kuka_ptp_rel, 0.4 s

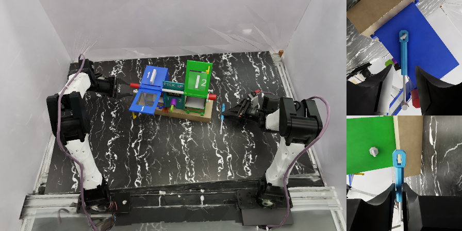R joints -10 112 38 37 -62 54, 358 -199 63, 51 81 -29, -12 -27 -96, 11. L joints 8 122 94 -45 51 -62, 450 218 136, 29 -75 -60, 78 -18 60, 33. Camera -184 18 967, 51 1 -86, -2 -100 -3

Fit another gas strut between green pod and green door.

R: PTP_REL {A1 2.81, A2 5.73, A3 -3.26, A4 20.67, A5 1.83, A6 12.59}
R: GRIP(0.0)
L: GRIP(33.5)
